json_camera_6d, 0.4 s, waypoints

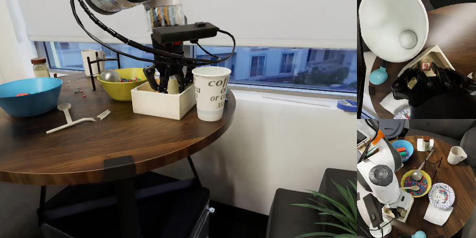R -11 -53 620, 11 92 37, -88 26 -39, 43. Camera 245, -2 -91 -42
{"arm": {"position": [-0.011, -0.053, 0.620], "rotation": [0.454, 0.286, -0.844, -0.884, 0.261, -0.387], "gripper": 0.043}}

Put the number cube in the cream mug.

{"arm": {"position": [-0.013, -0.055, 0.619], "rotation": [0.454, 0.286, -0.844, -0.884, 0.261, -0.388], "gripper": 0.042}}
